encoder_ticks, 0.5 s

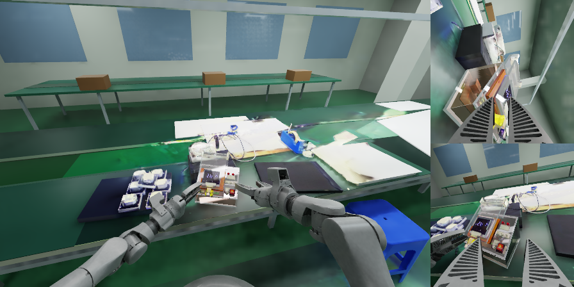R joints -86 -4 0 -138 8 -61 15, 413 -108 188, 81 36 -46, 32 -93 -17, 89. L joints 67 33 29 -72 -103 13 -32, 477 105 111, 81 -59 -1, -12 -19 97, 29. Base. Camera -118 26 685, 87 0 -50, 0 -100 1
1071,1999,2043,483,2135,1359,2219,89,2805,2425,2374,1231,881,2195,1684,29,0,0,2048

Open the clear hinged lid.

1061,2012,2139,534,2221,1398,2325,89,2875,2467,2319,1056,841,2170,1789,30,0,0,2048
